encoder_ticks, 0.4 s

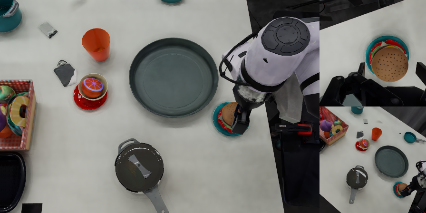R joints 3 1 10 -165 -2 166 26, 335 82 66, -1 -1 -100, 19 98 -1, 88. Camera 516 377 831, 3 -36 -93, -100 -7 0
2086,2064,2159,169,2025,3938,2347,88

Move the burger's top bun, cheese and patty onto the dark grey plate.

2087,2077,2154,170,2004,3962,2365,88
